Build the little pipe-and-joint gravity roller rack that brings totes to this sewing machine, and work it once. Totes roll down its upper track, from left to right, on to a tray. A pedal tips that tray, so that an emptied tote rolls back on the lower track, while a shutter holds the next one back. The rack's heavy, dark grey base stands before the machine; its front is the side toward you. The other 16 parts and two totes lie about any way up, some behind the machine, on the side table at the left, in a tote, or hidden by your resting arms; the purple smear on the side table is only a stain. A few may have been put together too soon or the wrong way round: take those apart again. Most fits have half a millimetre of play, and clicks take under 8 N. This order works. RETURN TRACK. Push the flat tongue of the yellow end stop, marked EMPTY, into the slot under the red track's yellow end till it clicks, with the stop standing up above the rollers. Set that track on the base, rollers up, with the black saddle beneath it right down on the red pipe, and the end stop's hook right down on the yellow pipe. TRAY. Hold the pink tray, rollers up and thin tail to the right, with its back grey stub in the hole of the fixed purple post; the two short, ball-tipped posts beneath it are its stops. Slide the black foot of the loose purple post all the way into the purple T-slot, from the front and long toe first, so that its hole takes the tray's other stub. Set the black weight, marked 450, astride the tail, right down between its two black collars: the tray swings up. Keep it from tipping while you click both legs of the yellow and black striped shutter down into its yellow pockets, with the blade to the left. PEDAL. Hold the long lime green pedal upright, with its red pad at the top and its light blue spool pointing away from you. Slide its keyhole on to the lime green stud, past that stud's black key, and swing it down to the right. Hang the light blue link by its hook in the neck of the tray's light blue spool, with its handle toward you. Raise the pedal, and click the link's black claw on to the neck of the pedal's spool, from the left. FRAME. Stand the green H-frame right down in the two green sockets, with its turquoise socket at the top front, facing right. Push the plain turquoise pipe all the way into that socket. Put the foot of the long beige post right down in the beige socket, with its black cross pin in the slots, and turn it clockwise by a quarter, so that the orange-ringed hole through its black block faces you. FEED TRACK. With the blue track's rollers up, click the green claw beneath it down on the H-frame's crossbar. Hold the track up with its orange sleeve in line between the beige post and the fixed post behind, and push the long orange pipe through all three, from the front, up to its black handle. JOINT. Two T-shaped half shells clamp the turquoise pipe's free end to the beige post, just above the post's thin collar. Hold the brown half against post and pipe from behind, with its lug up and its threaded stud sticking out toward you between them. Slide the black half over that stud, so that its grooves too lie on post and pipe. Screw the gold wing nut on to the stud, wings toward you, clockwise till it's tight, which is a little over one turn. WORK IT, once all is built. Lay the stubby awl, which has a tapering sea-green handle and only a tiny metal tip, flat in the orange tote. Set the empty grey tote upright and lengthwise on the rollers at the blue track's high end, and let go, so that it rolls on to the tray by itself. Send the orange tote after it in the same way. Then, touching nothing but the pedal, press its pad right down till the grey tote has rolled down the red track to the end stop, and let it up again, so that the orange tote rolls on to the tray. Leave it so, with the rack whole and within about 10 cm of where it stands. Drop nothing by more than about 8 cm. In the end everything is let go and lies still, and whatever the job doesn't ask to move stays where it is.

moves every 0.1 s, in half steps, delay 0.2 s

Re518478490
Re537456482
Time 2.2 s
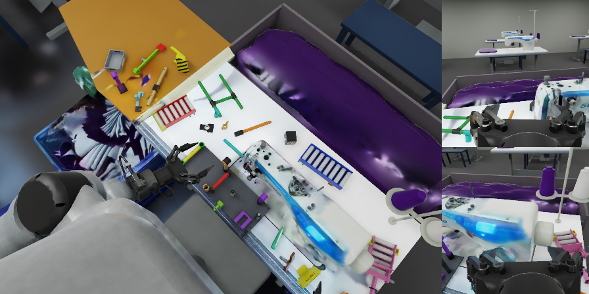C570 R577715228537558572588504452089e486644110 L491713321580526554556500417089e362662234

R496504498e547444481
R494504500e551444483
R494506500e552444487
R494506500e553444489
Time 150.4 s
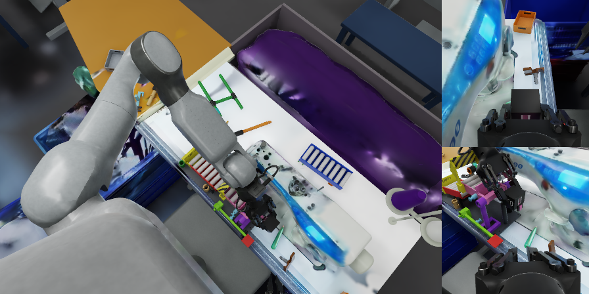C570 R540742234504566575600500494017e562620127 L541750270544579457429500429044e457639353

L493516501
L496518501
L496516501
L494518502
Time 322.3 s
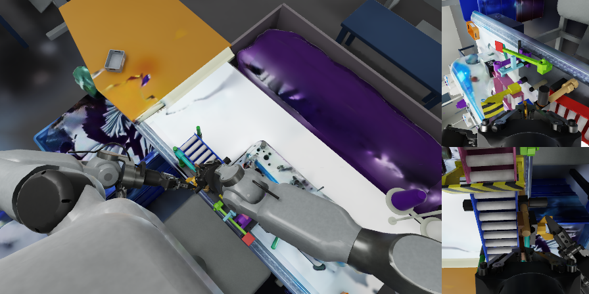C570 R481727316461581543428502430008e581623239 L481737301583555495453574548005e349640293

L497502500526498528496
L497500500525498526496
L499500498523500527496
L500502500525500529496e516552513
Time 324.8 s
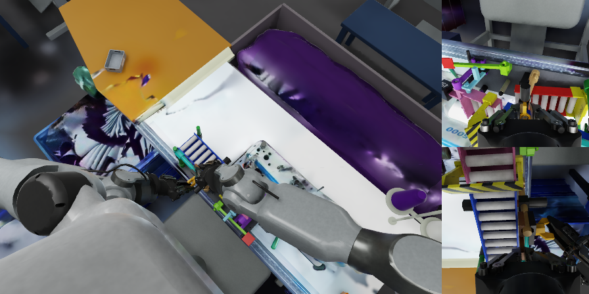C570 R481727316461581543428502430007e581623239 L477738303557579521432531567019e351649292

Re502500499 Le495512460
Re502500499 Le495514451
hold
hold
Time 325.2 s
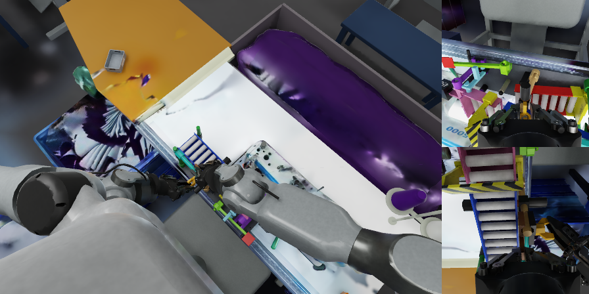C570 R481727316461581543428502430007e581624239 L477738303557579521432531567019e350650286

hold
hold
hold
hold
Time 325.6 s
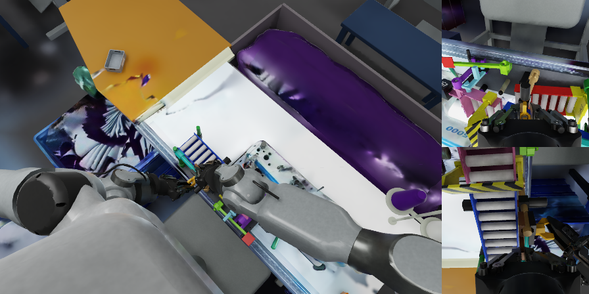C570 R481727316461581543428502430007e581624239 L477738303557579521432531566019e350651283

hold
hold
hold
hold
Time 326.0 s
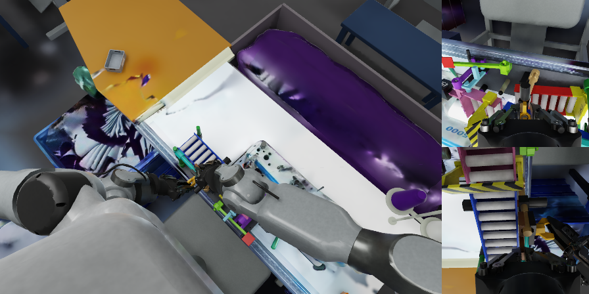C570 R481727316461581543428502430007e581624239 L477738303557579521432531566019e348645283

L473484499492506491481
L448466500486510483481
L439466500485512470490
L448472495485510458500
L460508500489502454500
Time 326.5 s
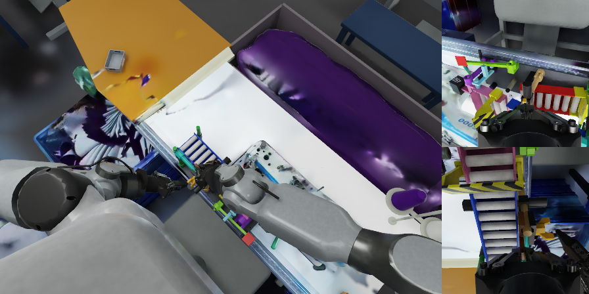C570 R481727316461581543428502430007e581624239 L473730301571569509444549567000e346634282

L483532502492496451500
L492518507502496451500e501580470
L493494516515496450500e504580452
L501512520518490450500
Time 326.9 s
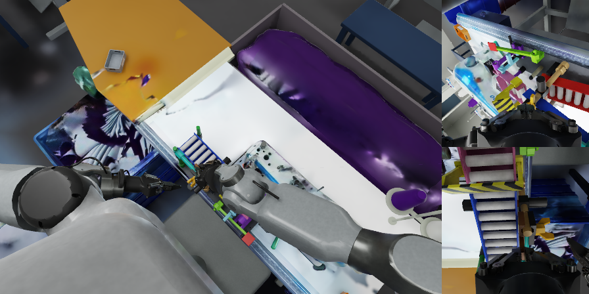C570 R481727316461581543428502430007e581624239 L470728300593537506468568566000e346634275

L507546518515486453500
L503542510505490475500
L498526507e513534473
L498504501e504508480
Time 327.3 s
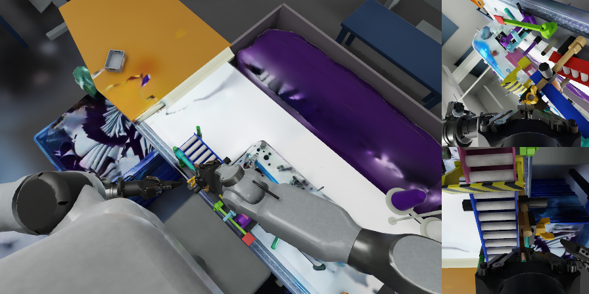C570 R481727316461581543428502430008e581624239 L471731303599506515485569571000e349652266

L498502504
hold
hold
hold
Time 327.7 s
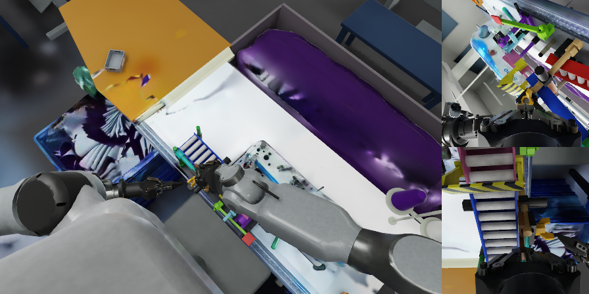C570 R481727316461581543428502430008e581624239 L471732304599506515485569571000e351656263

hold
L505500503
L509500508
L509500508e508514475
L510500505e510516468
L511498509
L511496509
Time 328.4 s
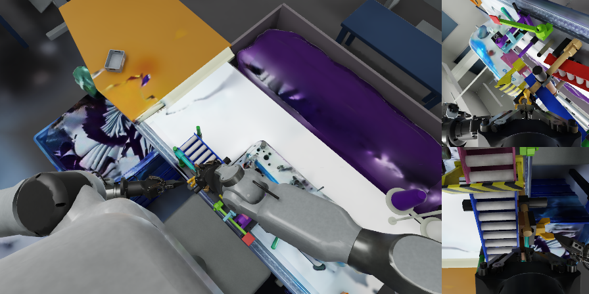C570 R481727316461581543428502430008e581624239 L473732305599507515485569571000e351657262

L512498508
L512498508e507514486
L510498505e507512484
L507490502
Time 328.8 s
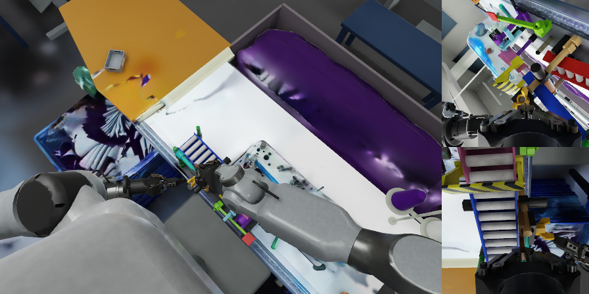C570 R481727316461581543428502430008e581624239 L475732307599507515485569571000e352659260

L506486498
L505488496
L505490493
L508490491
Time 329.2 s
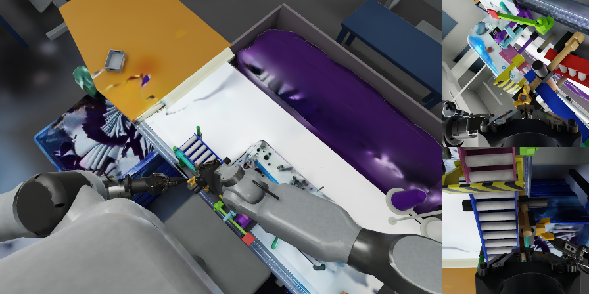C570 R481727316461581543428502430008e581624239 L476730307599506515485569571000e353660258

L508490493
L509492492
L511494488e506504482
L511496488e504504480
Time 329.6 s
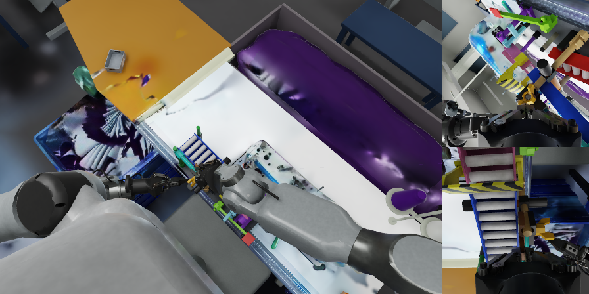C570 R481727316461581543428502430008e581624239 L477729306599506515485568571000e353659257

L509498492
L511500491
L512500490
L512504490
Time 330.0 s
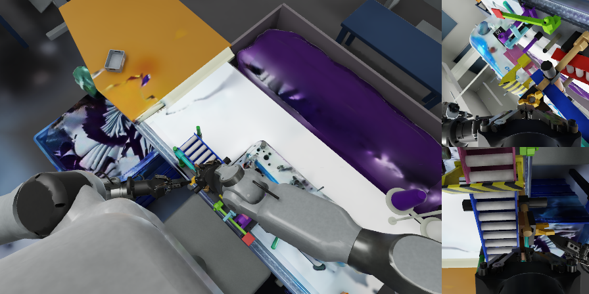C570 R481727316461581543428502430008e581624239 L479729304599507515485568571000e353660255

L511506491
L509508492
L506512495
L506514495
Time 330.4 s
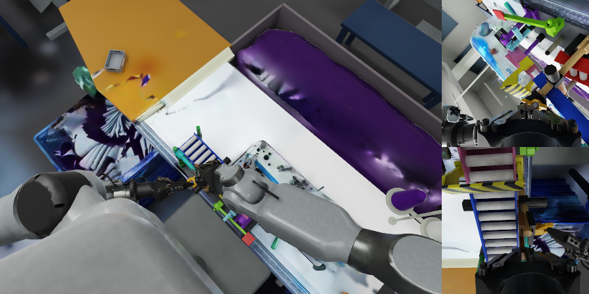C570 R481727316461581543428502430008e581624239 L481730303599506515485569571000e354661255

L505512496
L503512497
L502516499
L500514497
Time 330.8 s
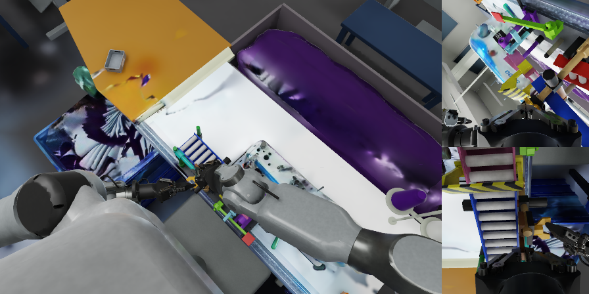C570 R481727316461581543428502430008e581624239 L482732302599506515485569571000e355663255

L497514500
L494518502
L500500500500500500500
L500500500
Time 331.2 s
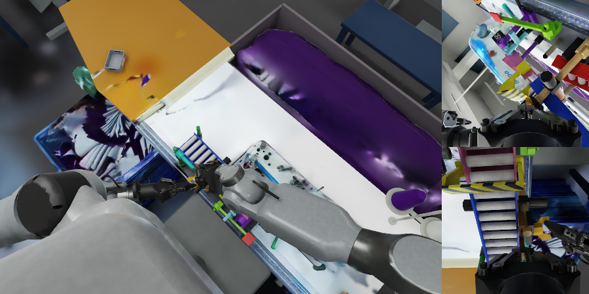C570 R481727316461581543428502430008e581624239 L482732303599504515486568572000e356665255

hold
hold
hold
L500508497
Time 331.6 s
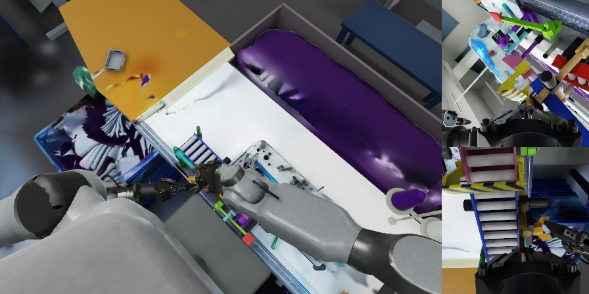C570 R482727316461581543428502430007e581624239 L482732303599504515486568572000e356665255

L499512496
L499514496
L496518498
L500500500500500500500
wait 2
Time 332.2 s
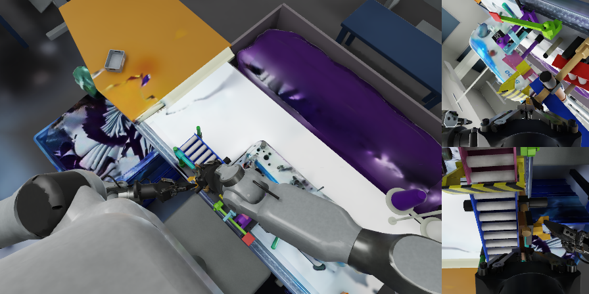C570 R482727316461581543428502430007e581624239 L482733303599504515487568572000e356666255

hold
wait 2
L491502492
L483502483
L478502477
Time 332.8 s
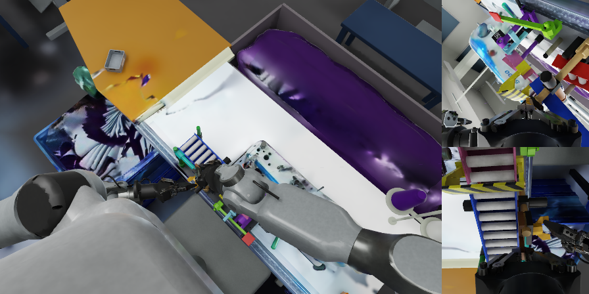C570 R481727316460581543428502430007e581624239 L482733302599504515486568572000e356665254

L478500477
L485500486
L496500495e505502485
Le505504488
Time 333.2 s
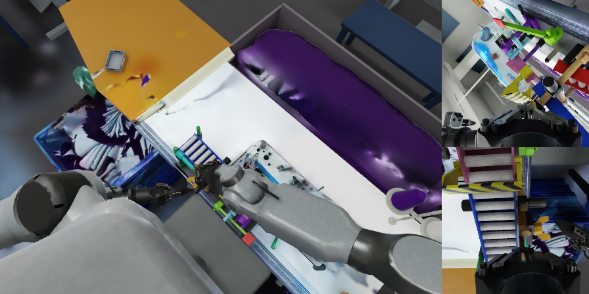C570 R481727316460581543428502430007e581624239 L478733298599505515486568572000e355663252

hold
L500496500
hold
hold
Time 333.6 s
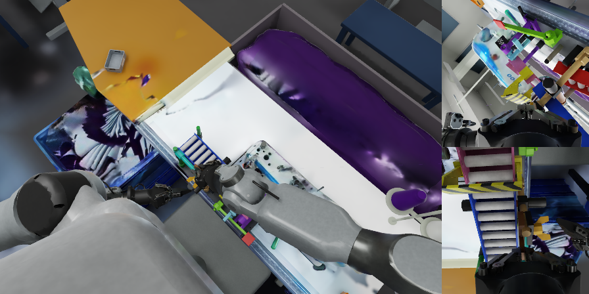C570 R481727316460581543428502430007e581624239 L478733298599504515486568572000e356663251

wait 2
R500500500501500502516
R500500500501500502516
R500500497498500501513
R499502496
hold
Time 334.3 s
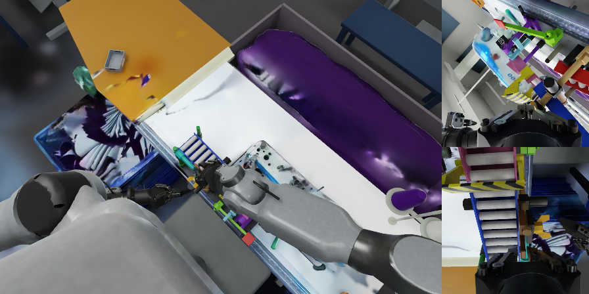C570 R481727316460581543428502430022e581624238 L478733298599504515486568572000e356663251

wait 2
R506490495
R509478489
R518458482
R525444476
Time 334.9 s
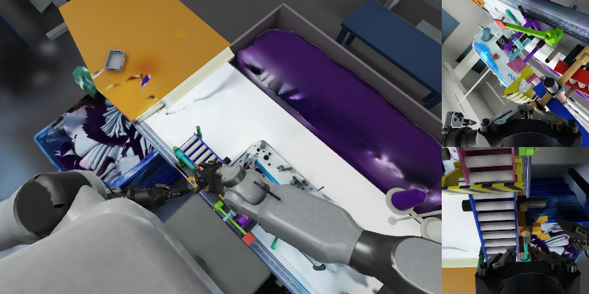C570 R482725314460581543428501430022e582621236 L478733298599504515486568572000e356663251

R520462486
R509484498e502476493
Re495484504
hold
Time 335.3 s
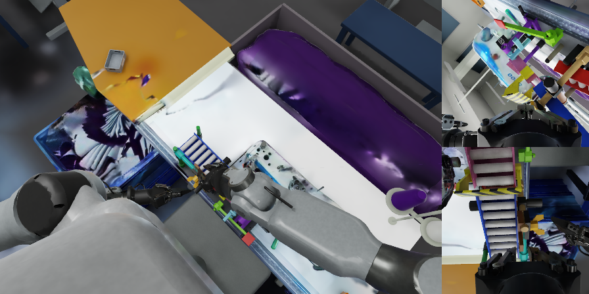C570 R485719312460581543428501431022e584617232 L478733298599504515486568572000e356663251

hold
R497500497
hold
hold
